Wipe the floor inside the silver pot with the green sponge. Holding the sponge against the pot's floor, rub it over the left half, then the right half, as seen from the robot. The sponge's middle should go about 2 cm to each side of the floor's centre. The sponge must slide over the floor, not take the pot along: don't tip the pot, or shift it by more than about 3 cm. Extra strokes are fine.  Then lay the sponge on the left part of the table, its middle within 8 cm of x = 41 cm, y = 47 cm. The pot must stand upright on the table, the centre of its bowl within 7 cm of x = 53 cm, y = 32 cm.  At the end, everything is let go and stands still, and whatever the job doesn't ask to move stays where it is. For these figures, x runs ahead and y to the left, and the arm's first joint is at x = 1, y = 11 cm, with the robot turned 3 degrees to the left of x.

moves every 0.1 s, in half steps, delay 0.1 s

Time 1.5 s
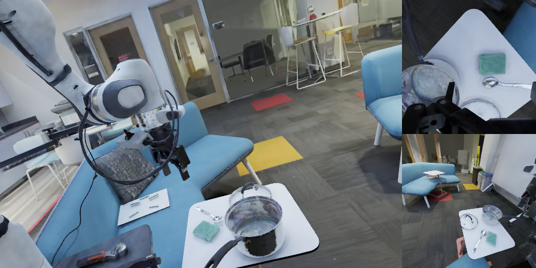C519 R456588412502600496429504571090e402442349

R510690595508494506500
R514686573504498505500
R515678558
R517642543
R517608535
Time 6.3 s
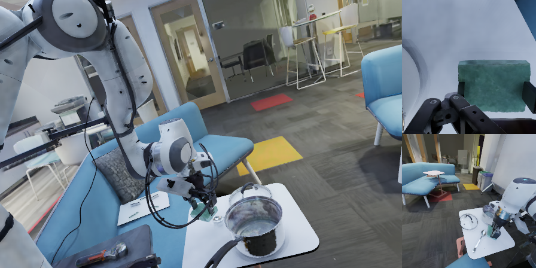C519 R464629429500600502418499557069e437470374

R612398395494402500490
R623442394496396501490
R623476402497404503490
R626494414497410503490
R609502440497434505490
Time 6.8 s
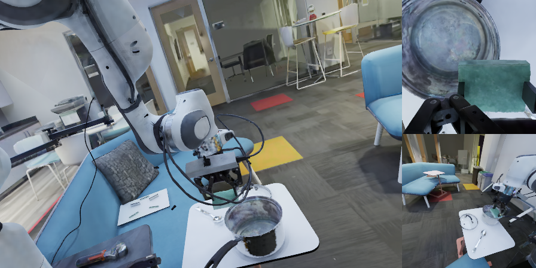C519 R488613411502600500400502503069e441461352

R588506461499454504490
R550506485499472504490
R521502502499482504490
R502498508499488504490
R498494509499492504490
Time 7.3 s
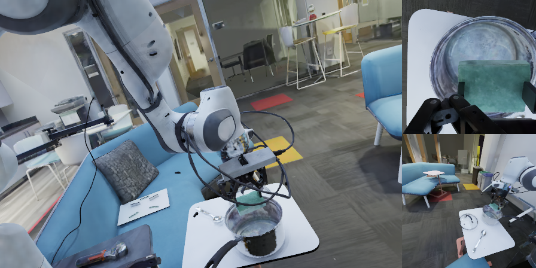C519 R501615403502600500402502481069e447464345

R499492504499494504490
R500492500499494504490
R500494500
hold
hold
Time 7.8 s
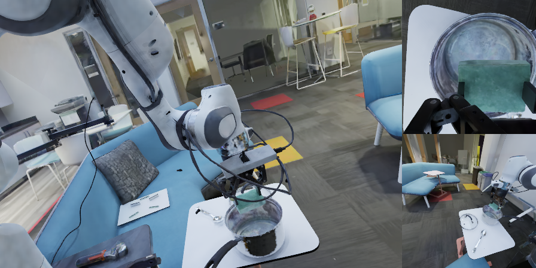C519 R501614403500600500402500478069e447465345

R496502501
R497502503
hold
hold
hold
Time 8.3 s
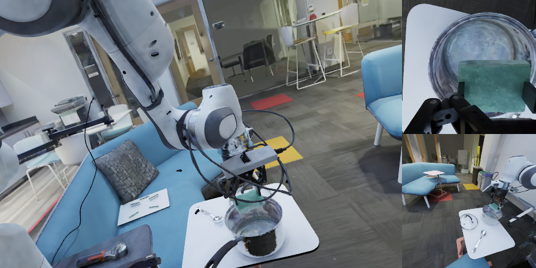C519 R501614404499600500403499478069e448465344

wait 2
R502522501
R505544503
R507582502
R511614503
R512636505
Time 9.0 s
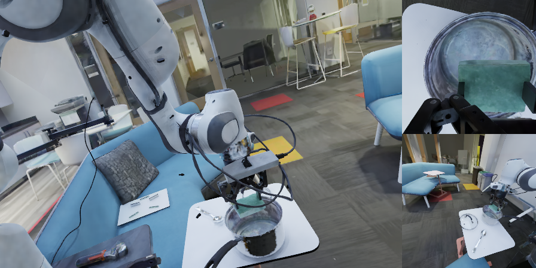C519 R501619403498600500403498478069e450469346

R511646507
R511636509500502494490
R514620511500502494490
R516592510502502493490
R517570509502502493490
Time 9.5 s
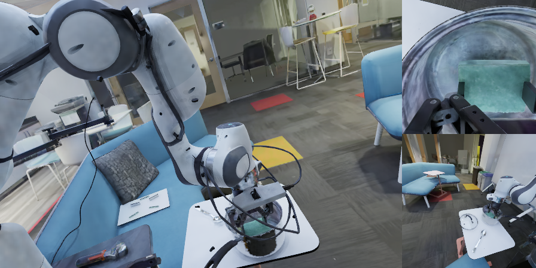C519 R500642403496600499403496477069e459484352

R516542506502502493490
R516522504502502491490
R513508502502500491490
R511504503500500494490
R506502513500500494490
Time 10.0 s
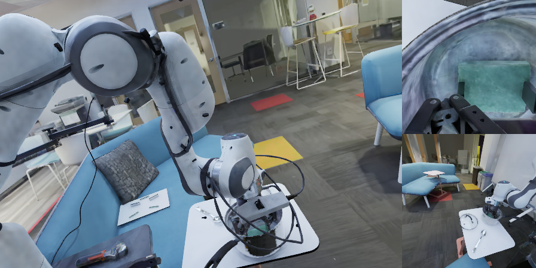C519 R501649404497600500403497477069e461490354

R501504523500500494490
R497504530
R494504535
R497506524
R500506513
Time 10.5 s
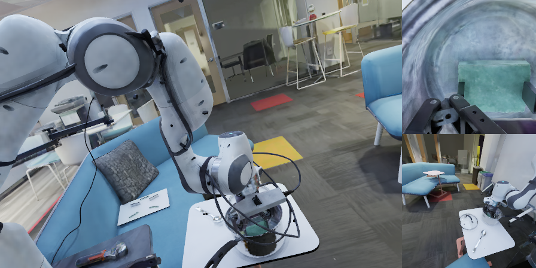C519 R501649408498600500403498477069e461491357

R505506488
R510506470
R512504457
R512502448
R510502445
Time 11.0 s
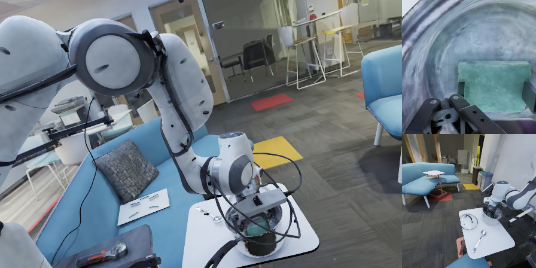C519 R502649407499600499402499478069e461491357

R505500442
R499500454
R493500464
R485500486
R480500504
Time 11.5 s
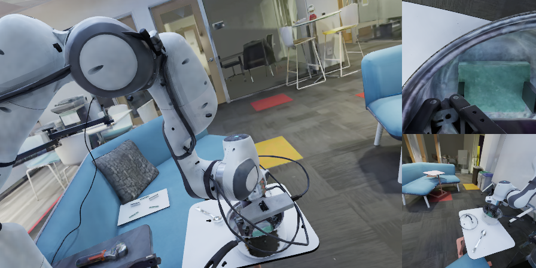C519 R505649402500600500402500479069e462491354

R478500517
R474500533
R473500544
R473500548
R479502535
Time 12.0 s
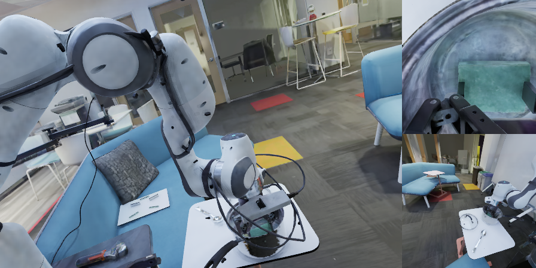C519 R503649406500600500403500477069e461491356

R485502521
R496502493
R502502472
R506502457
R507504446
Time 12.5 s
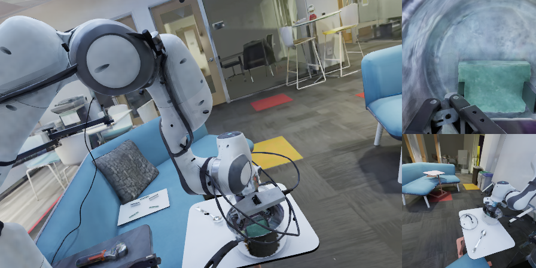C519 R502649408500600500403501477069e461491357

R505502440
R500502439
R494500454
R490500466
R482480489
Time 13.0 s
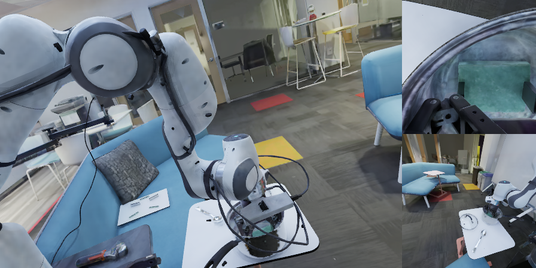C519 R505649402500600500402500479069e462491354

R480458508
R477410513
R476366516
R478330503
R479312485
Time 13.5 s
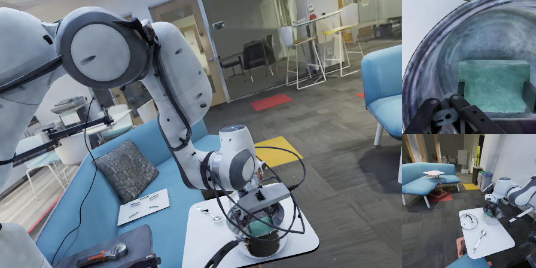C519 R505644406500600501402501478069e460487353

R477332473
R471360467
R467412468
R467452472
R470480478
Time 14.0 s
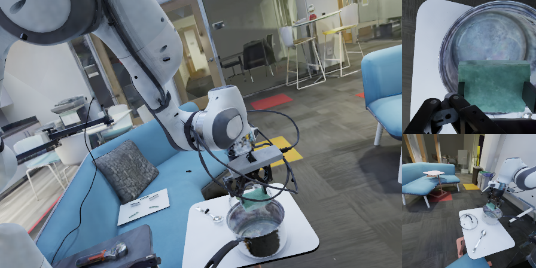C519 R506616407501600501402501478069e450468346

R474492483
R479494485
R483492486
R486490488
R491488490
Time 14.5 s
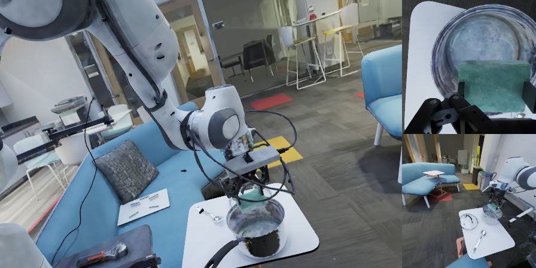C519 R503615405500600500403500478069e449466346

R496490495
R498492499
hold
hold
R502504501
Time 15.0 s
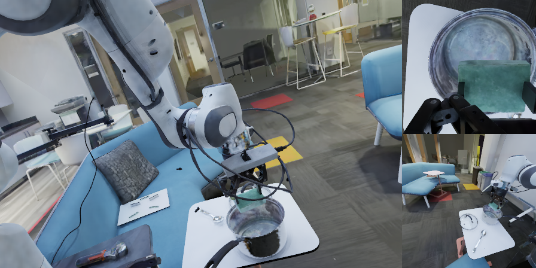C519 R502613404500600500403500477069e448465345

R502504501
R502504501
R502504501
R502504501
R502504501
R502504501
R502504501
R504526499
R505548496
R507586496
R513616500
R515638508
R514648512
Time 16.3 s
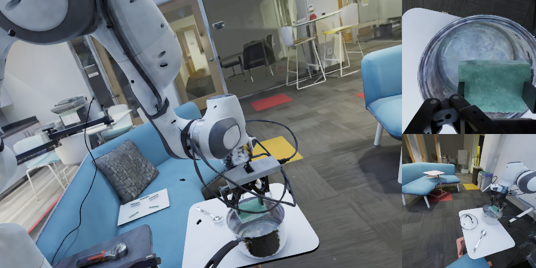C519 R501623401498600499403498477069e451470347

R515638516
R516626518
R518598518503502495490
R520576517502502493490
R519548515502502493490
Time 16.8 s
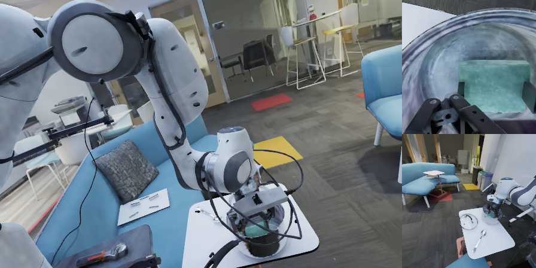C519 R500644401497600499403497477069e460485353

R518528511502500493490
R514514511502500493490
R513508509502500493490
R508508520500500494490
R504508532
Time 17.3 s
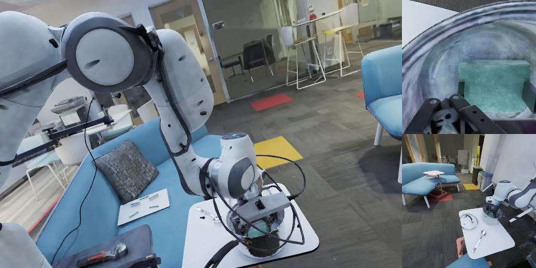C519 R502648402498600499403497478069e461489354

R498510542
R495510545
R497510532
R501510516
R504508505
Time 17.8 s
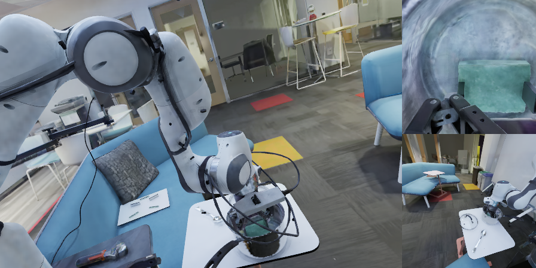C519 R501648409499600500403499477069e460490358

R504508499
R505508488
R508506477
R509502468
R509500462
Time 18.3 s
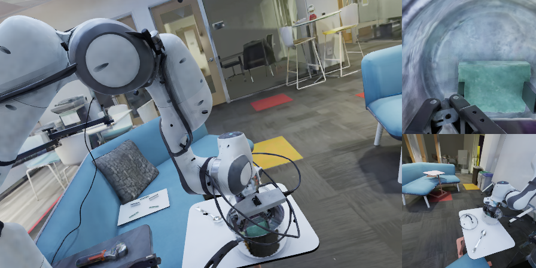C519 R502649407500600499403499478069e461491358

R508500458
R506500452
R505500446
R500500444
R494500454
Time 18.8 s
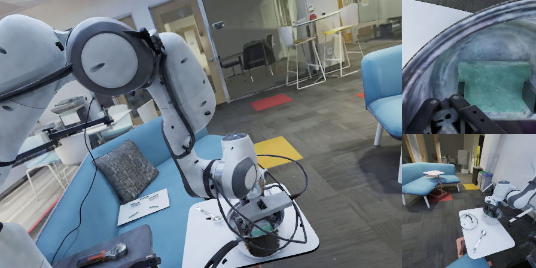C519 R505649402501600499402500480069e461491355

R490500461
R486500469
R486498473
R481480491
R478460509
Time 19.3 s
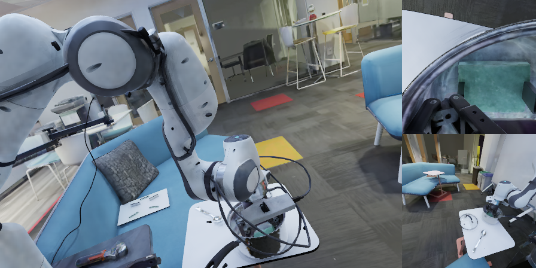C519 R506649400501600500402501480069e462490353

R476412518
R478366525
R480326518
R483306505
R479326492
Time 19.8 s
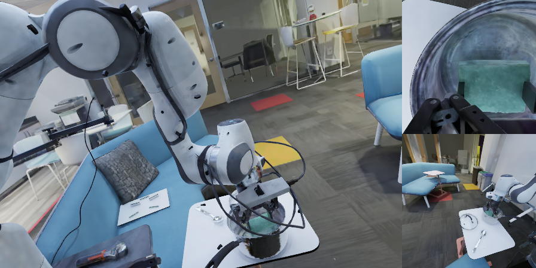C519 R505636404501600500402501478069e458481351

R474354483
R470406484
R469446488
R473472494
R476484497
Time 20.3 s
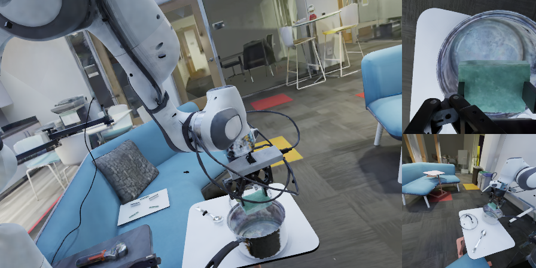C519 R505616403502600499402502478069e449467346

R481486499
R487484500
R494484500
R498488499
R500494500
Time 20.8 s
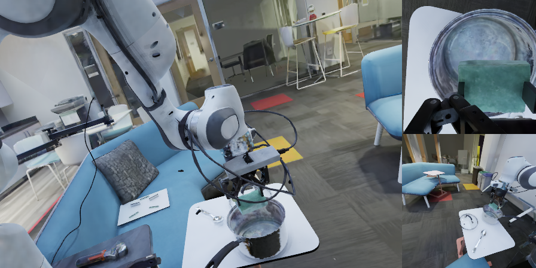C519 R503614403500600500403500478069e448465345

hold
hold
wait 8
R481504514502510499490
R461504524502520499490
R427502547502548499490
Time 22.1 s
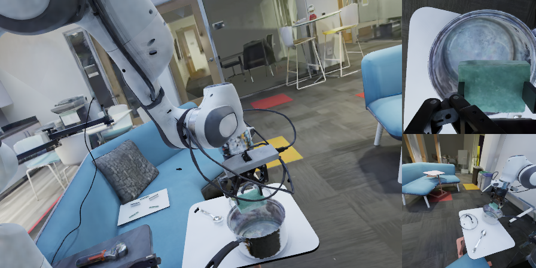C519 R502614403499600499402499479069e447464346

R399500566501572498490
R385494570499590496490
R384488566499598496490
R392484558498602494490
R400486551498606494490
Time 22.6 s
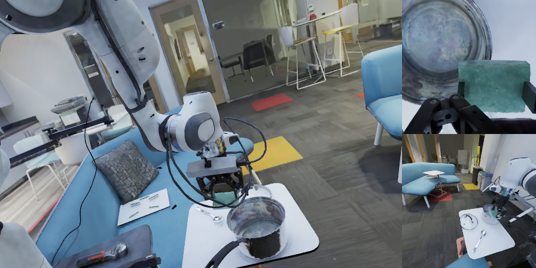C519 R483616416497600500403497525069e442463356

R402502548498608492490
R400518549498608492490
R402558550500598494490
R405590552501588496490
R430620538501560496490
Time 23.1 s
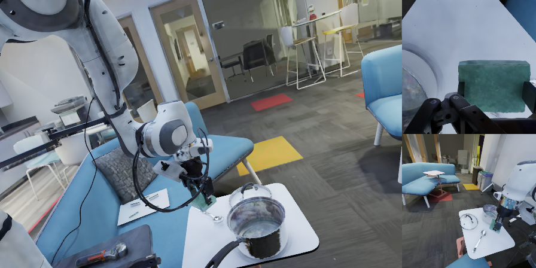C519 R463620427498600499438500578069e432463370

R456642526501534498490
R486638517501518498490
R507630515501510498490
R517604514503508497490
R517580516503506495490
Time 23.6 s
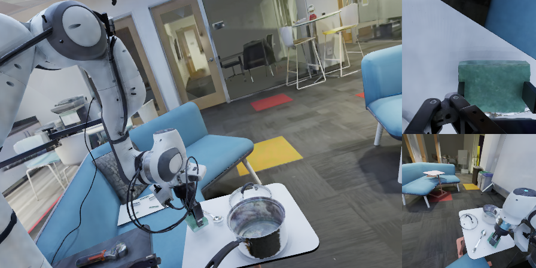C519 R453642429498600499453500588069e432476386

R515550516503504495490
R511528515
R509512516
R508504512
R507504510
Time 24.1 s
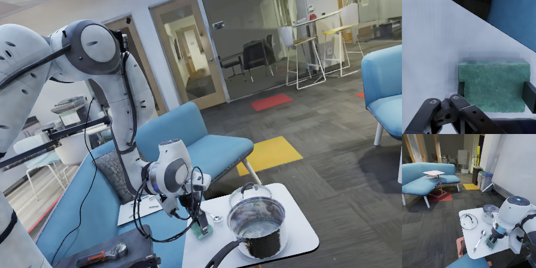C519 R454649430499600499454500589069e434484390

R504504507
R504504505501502498521
R501504504500502500521
R501504502500500500521
R502504501500500500514
